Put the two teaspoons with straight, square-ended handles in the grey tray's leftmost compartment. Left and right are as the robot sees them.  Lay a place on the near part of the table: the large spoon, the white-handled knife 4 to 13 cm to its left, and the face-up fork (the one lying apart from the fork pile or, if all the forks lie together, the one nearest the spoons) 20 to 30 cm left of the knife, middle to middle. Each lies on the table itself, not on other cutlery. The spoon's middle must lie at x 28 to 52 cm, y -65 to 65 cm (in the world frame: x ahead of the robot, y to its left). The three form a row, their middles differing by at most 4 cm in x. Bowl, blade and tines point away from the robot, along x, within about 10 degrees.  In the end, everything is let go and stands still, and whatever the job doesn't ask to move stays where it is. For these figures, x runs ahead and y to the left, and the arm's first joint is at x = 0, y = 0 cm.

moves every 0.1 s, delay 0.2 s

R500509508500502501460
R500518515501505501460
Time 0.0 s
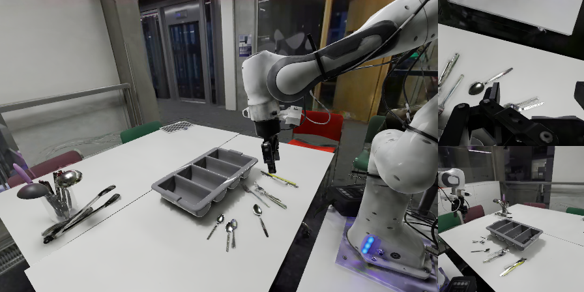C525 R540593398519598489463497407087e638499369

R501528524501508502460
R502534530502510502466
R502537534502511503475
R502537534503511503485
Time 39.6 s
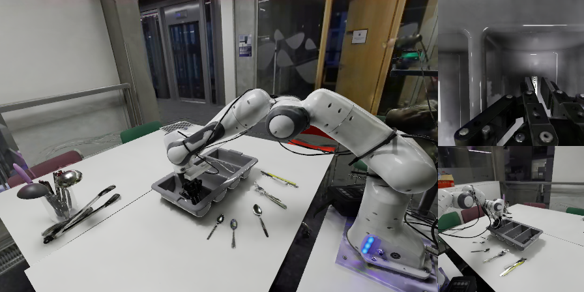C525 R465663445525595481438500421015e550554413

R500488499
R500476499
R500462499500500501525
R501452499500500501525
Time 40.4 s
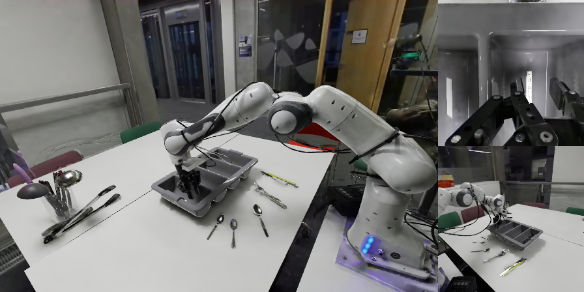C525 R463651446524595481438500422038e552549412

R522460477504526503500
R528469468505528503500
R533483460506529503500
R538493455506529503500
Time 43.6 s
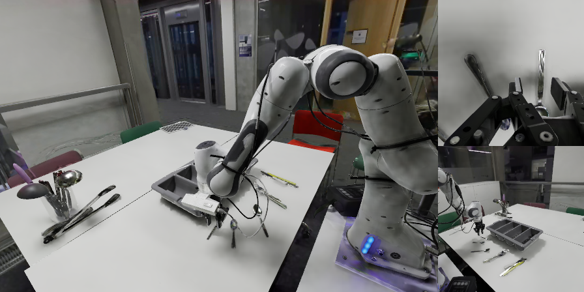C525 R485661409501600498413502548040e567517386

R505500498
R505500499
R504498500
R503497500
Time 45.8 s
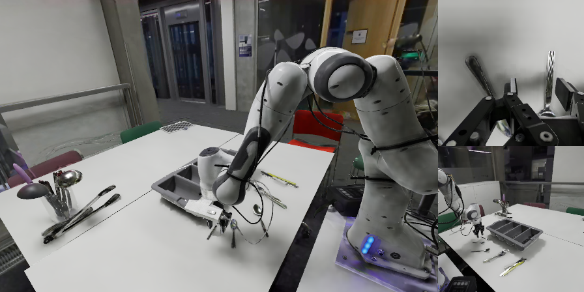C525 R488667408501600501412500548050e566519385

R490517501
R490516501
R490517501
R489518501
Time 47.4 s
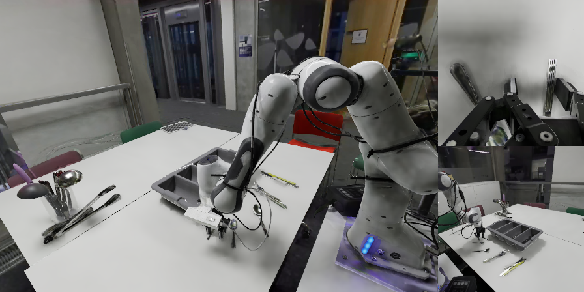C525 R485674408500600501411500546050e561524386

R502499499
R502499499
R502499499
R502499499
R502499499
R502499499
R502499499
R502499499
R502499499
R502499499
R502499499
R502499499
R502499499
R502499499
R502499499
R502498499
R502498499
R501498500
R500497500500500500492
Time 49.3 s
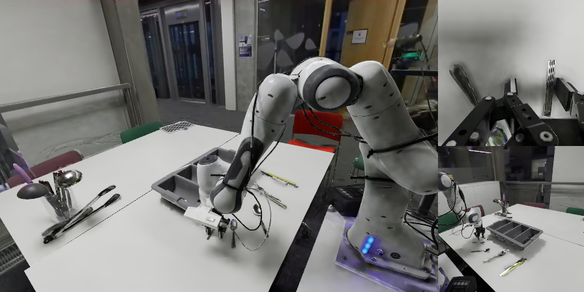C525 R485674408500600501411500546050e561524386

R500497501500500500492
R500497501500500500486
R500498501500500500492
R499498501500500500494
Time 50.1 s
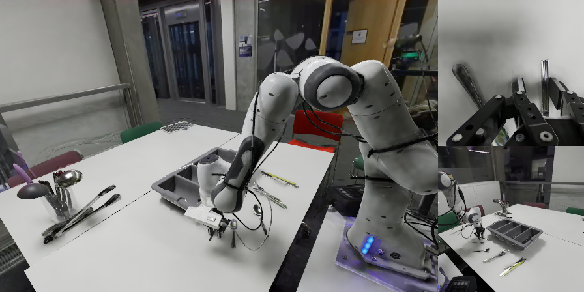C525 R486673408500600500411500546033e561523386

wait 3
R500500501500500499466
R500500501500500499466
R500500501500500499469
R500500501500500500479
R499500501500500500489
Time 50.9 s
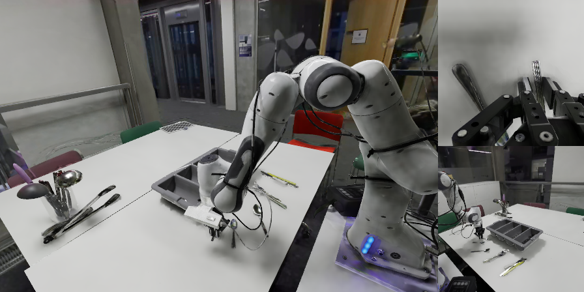C525 R486673408500600500411500546015e561523386

R499500500500500500491
R499500500500500500491
R499500500500500500491
hold
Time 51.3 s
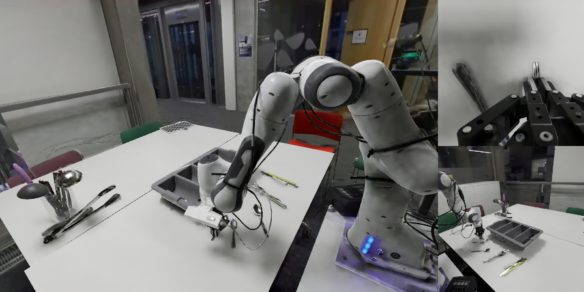C525 R486673408500600500411500546008e562523386

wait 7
R500490500
R500480500
R500466500
R501455499
R502449499498491501491
R505448499497483501491
R508450500496477501491
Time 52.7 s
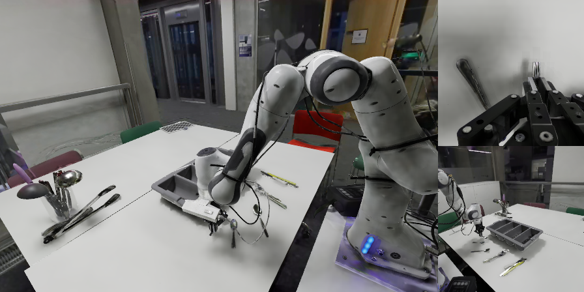C525 R484665408500600499411500546008e565519386

R510453502495474502491
R509455503495473502491
R508456504494473501491
R503458509494473501491
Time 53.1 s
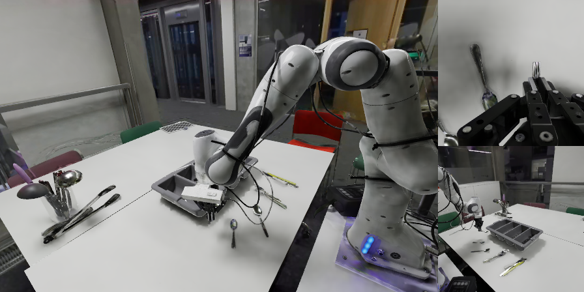C525 R483650408499600495403501525008e573512387

R497461514494473501491
R488470523494473501491
R482479530494473500491
R477490535494473499491
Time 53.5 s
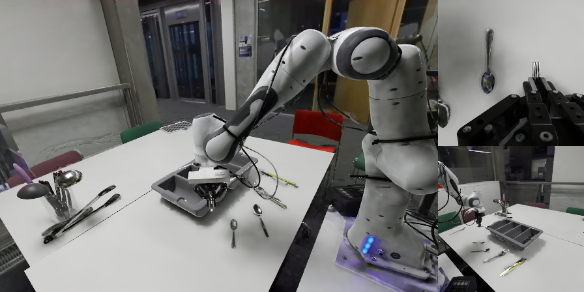C525 R484637410501599489400501497008e580508389

R473500538494473498491
R469508539494473498491
R467513540494473497491
R465514541494473497491
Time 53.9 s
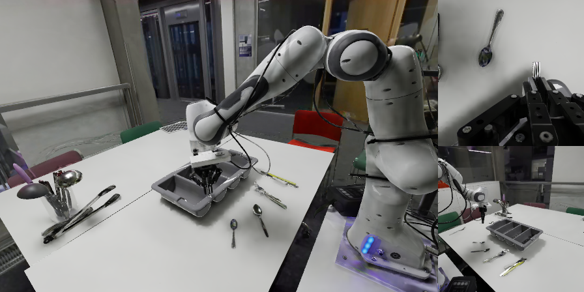C525 R481629420506599484405500469008e578510394

R466513542495474497491
R472513534497481497491
R475512533499483497491
R478511531500484497491
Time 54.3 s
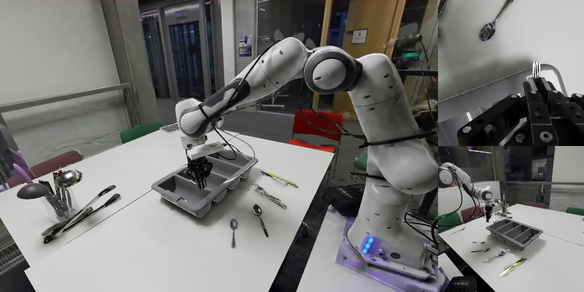C525 R475630429512597479416499445008e569519400

R479510531500485497491
R481510529500488498491
R483511527501490498491
R486512525501491498491
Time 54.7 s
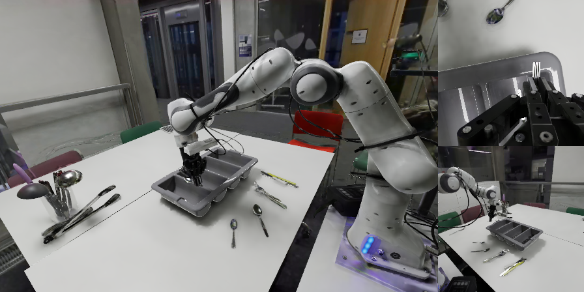C525 R470630435518596478426498432008e563526404

R487512523502492498491
R488511522502493498491
R488511522502494498491
R489511522502494499491
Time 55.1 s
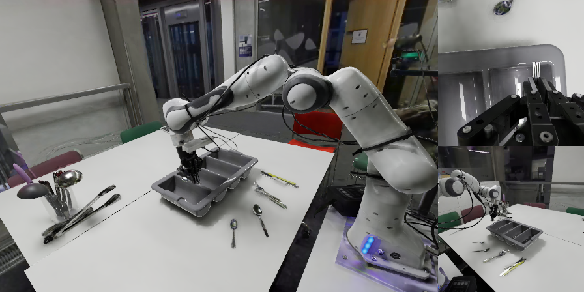C525 R468630439521595478433498426008e559532407

R490511522502495499491
R492511519502497499491
R494511517503498499491
R495511515
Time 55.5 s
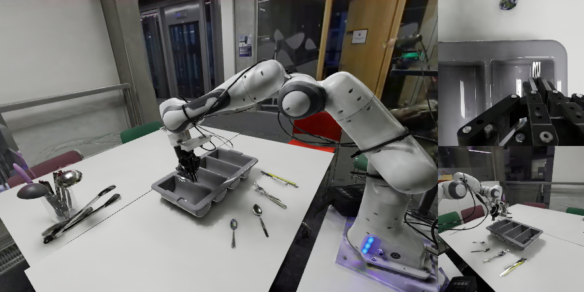C525 R466630441524595479437498422008e557536408

R496511514
R496511513
R497510513
R497510511
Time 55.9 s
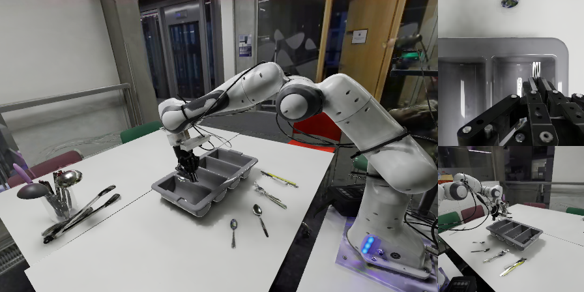C525 R465630442524595479439498421008e556538409

R497507507
R497504503
R497501500
R498499499
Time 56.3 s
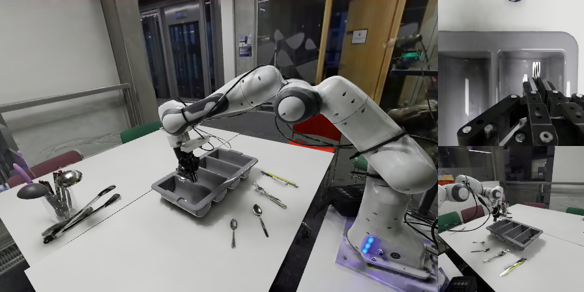C525 R465633445525595481439500421008e555540410

R499498499
hold
hold
hold
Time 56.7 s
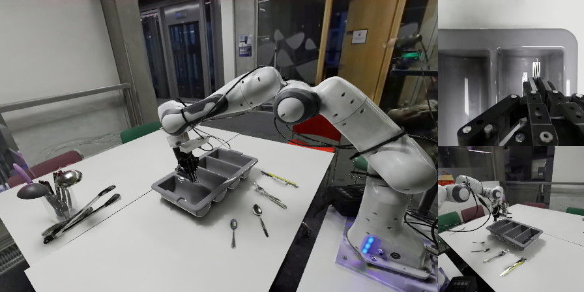C525 R464633445525595481439500421008e555541411

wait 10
R502511499
R501522499
R500534500
R498542501
R497547501
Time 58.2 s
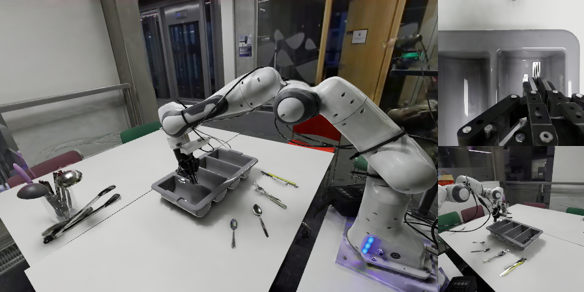C525 R465635445525595481438501421008e554542411

R496548502
R496535502
R495531502
R495526502
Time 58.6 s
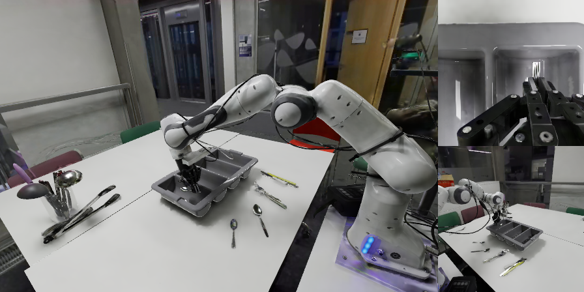C525 R466647444526595481438501421008e553545411

R495525502
R495520502
R495519502
R495517503
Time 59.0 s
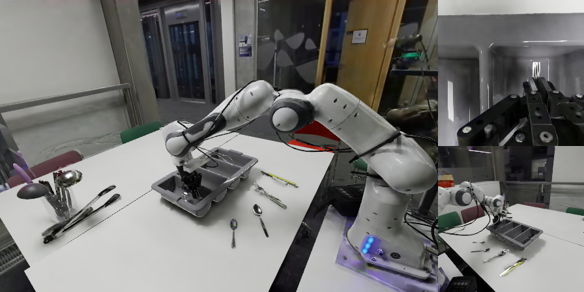C525 R466655444526595481438501422008e552548412

R494516503
R494516503
R494513503
R494513503
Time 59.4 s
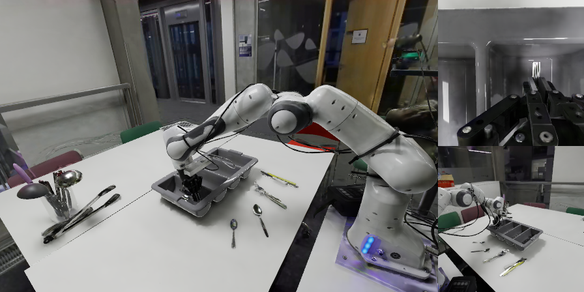C525 R466658444526595481438501422008e551550412

R494513503
R494514503
R494512503
R493510502
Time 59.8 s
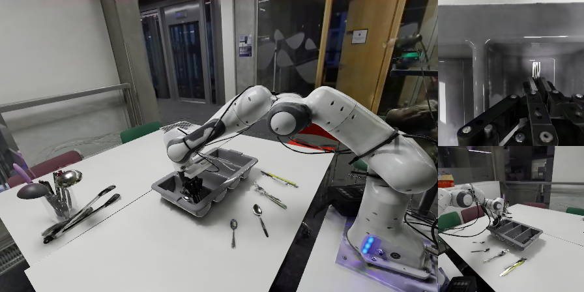C525 R466661444526595481438501422008e551551412

R493507502
R493505503
R493505503
R493505503
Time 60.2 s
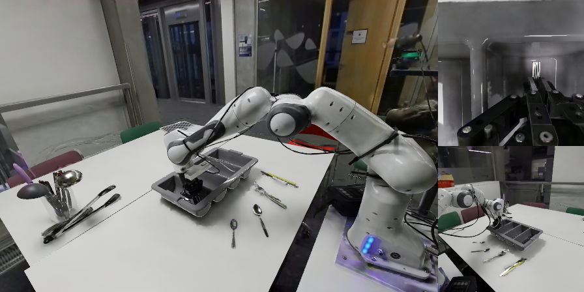C525 R467662444526595481438501422008e550552412

R494505503
R495504502
R496502502
R498501501
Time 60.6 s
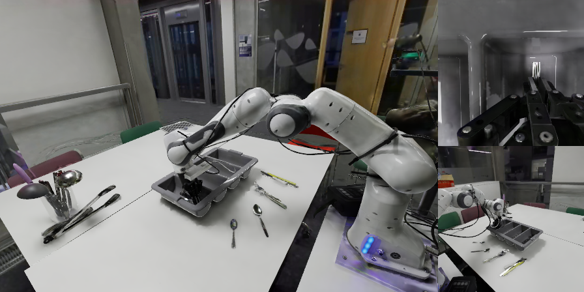C525 R466663445525595481438501421008e550553412

hold
hold
hold
hold
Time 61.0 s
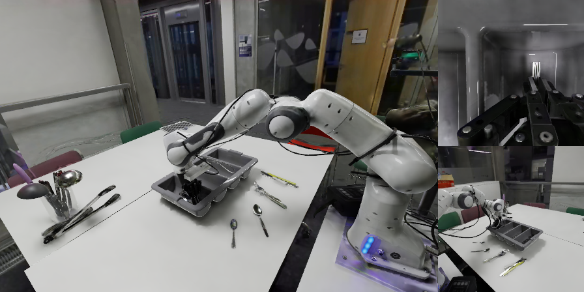C525 R465664445525595482439501421008e550554413

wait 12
R501499499499501500514
R501499499499501500507
R501499499499501500507
hold
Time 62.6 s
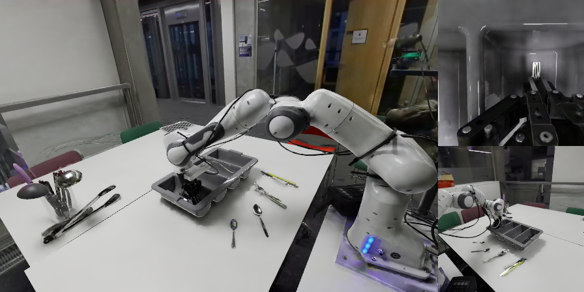C525 R465664445525595482439501421013e550554413

hold
hold
hold
hold
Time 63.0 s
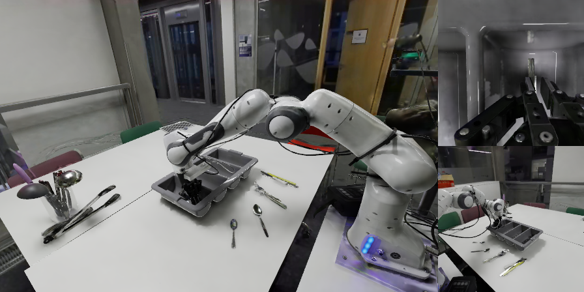C525 R464664445524595481438500421015e550554413

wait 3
R501486499
R500473499
R500459499500500500525
R500451499500500500525
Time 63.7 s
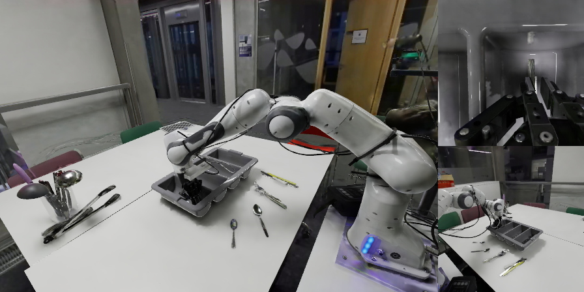C525 R465663445524595481438500422015e550553413

R501447500501500501521
R502448500501501501512
R508452502502502501500
R515455504502503501500
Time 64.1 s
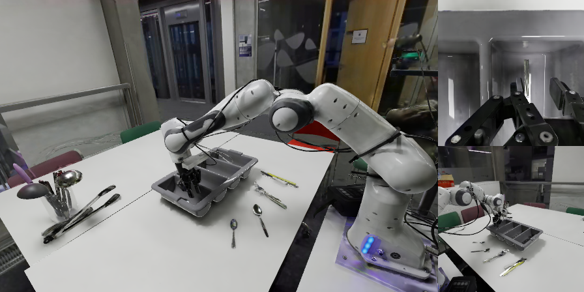C525 R464649445524595481438500421038e552547412

R527467509502504502500
R537477514503505502500
R544491517503505503500
R546501518503505504500
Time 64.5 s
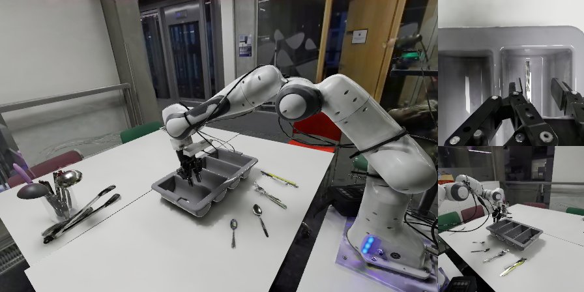C525 R468636447522596481437500422040e557537411

R547507517503504504500
R547509516503503505500
R545509516504503505500
R544508515504502506500
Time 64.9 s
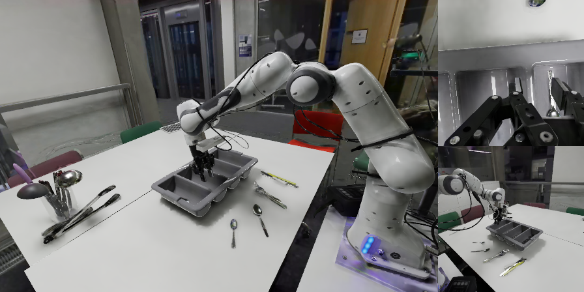C525 R481636453521596482433501426040e565527410

R543506515504502506500
R543505516504502506500
R542505517504502506500
R542505518504502506500
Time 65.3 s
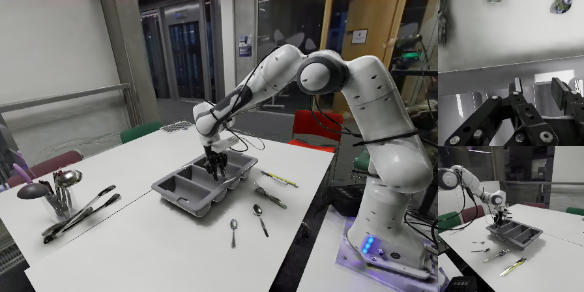C525 R495639458518597484430501429040e572520410

R541505518504502506500
R540505518504502506500
R539504518504502506500
R538504518504502506500
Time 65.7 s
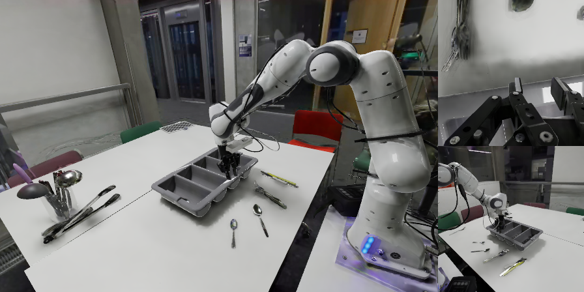C525 R510642464515598485427501432040e579514409

R538504519505501506500
R537504519505501506500
R537503519505501505500
R537503520505501505500
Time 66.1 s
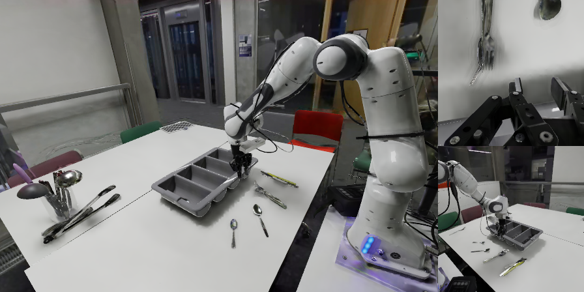C525 R523645469512598487424501435040e585511409

R537503521505501505500
R537503522505501505500
R537503522505501505500
R536503522506501505500
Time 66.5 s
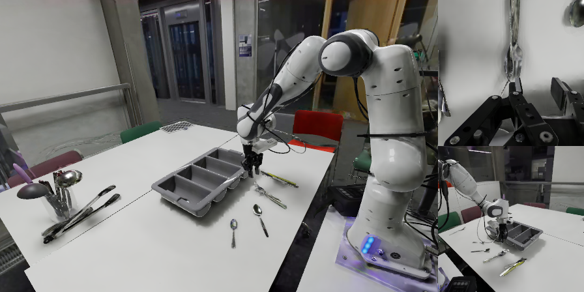C525 R537647474510599488422501437040e590508409

R536503523506502506500
R536502523506501505500
R536502523506501505500
R536502524506501505500
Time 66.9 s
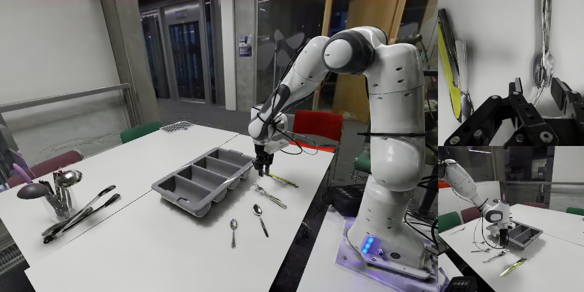C525 R551650479507599491420501440040e594507410

R535502524506501505500
R534503524506501505500
R522500519505500504500
R517502517505500503500
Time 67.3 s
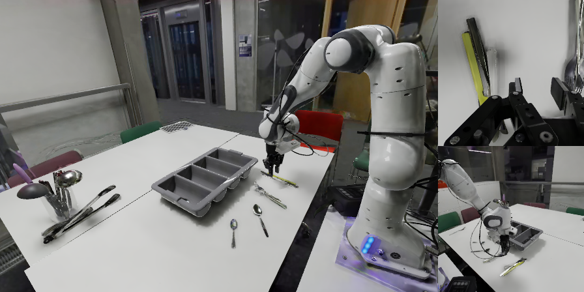C525 R564653484505600493417500444040e597506412

R513504516505499503500
R511506516505499503500
R511507517505499503500
R507509516505499502500
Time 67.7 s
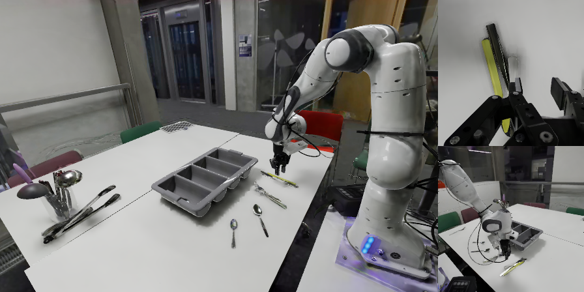C525 R572655486503600495416499446040e599506413

R503511515504499502500
R499512514504498501500
R497512514504498501500
R495512514504498501500
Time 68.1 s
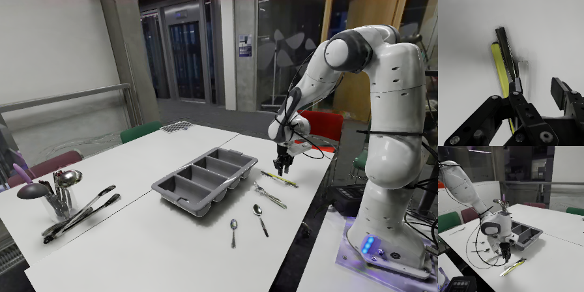C525 R576657487501600496415499447040e600507414

R495512513504498501500
R495511513504498502500
R494508513504498502500
R494505513504498501500
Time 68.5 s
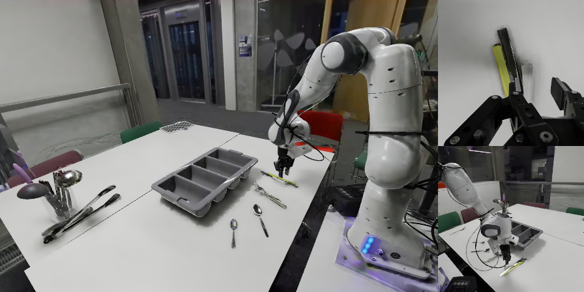C525 R577660488501600496415499447040e598508416

R493503513504497501500
R493501512504497501500
R493501512504497501500
R493501512504497501500
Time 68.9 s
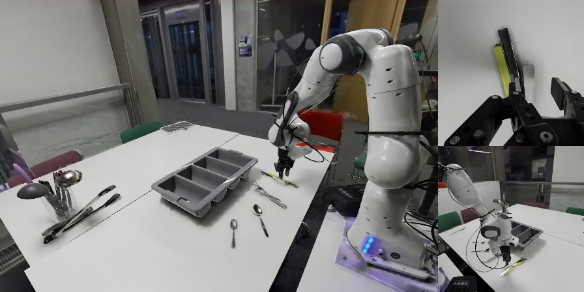C525 R577661488501600497415499448040e598509417

R494502510503498501500
R496502508
R498502506
R499501505
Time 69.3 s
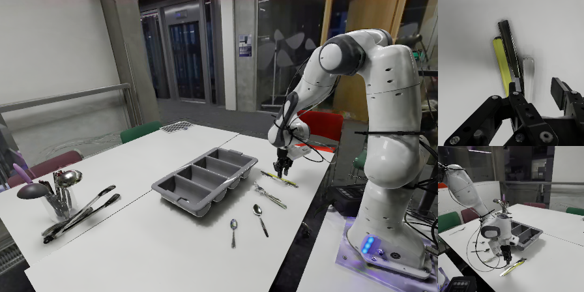C525 R576661490500600500416500446040e598509418

R499500503
hold
hold
hold
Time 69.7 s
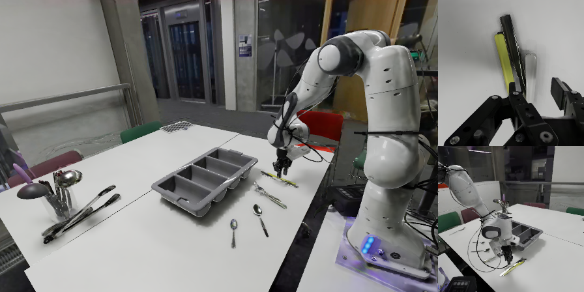C525 R575661491500600501416500446040e597510419

hold
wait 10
R500508500499499500485
R500514500499498500485
R500519502499497500488
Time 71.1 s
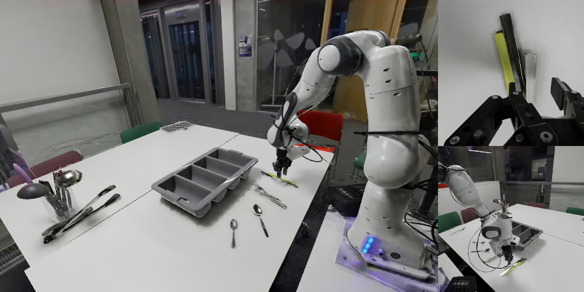C525 R575661491500600501416500446038e597510419

R501516504
R500515507
R500514508
R499513508
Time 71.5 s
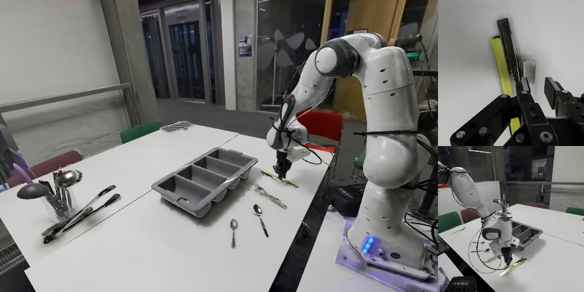C525 R575665490500600498417499444024e596511421

R499513507
R500513507
R500513507
R500512507
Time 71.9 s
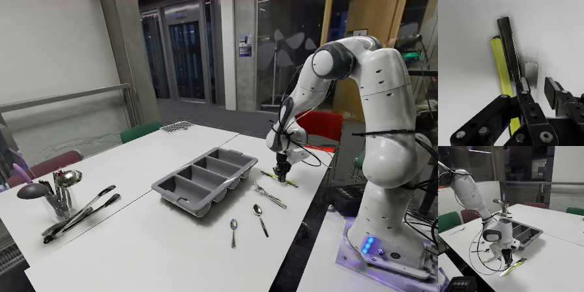C525 R575668490500600498417499444024e595513423

R500509507
R499506507
R499504507
R499502507
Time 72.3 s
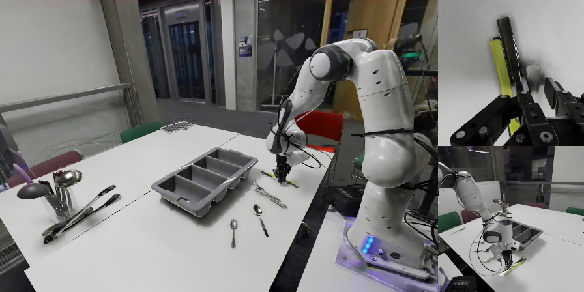C525 R575671490500600498417499444024e594515425

R500502507
R500502506
R500502505
R500502503
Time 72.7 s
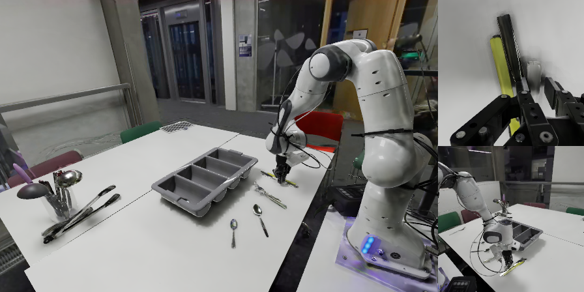C525 R575671491500600499417499444024e594515425

R500502502
hold
hold
hold
